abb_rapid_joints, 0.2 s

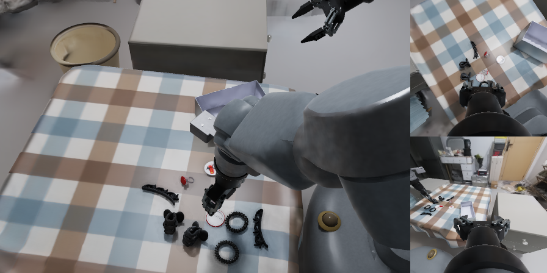R joints -114 61 47 114 25 -7 -15, 297 -331 205, 79 19 -58, 24 -97 0, 101. L joints -15 -60 95 -84 -113 30 -27, 437 132 74, 12 -7 -99, -53 -85 0, 55. Camera 404 569 851, 9 -62 -78, -99 -14 0
T_ROB_R: MoveAbsJ [-114.0,60.7,47.4,114.2,25.3,-7.2,-15.4], vmax, fine, tool0;
T_ROB_R: g_MoveTo 101.0;
T_ROB_L: MoveAbsJ [-15.3,-59.8,95.1,-83.6,-113.4,30.0,-27.1], vmax, fine, tool0;
T_ROB_L: g_MoveTo 55.1;

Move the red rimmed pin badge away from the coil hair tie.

T_ROB_L: MoveAbsJ [-15.2,-59.8,95.4,-83.4,-113.1,29.9,-26.8], vmax, fine, tool0;
T_ROB_L: g_MoveTo 56.2;
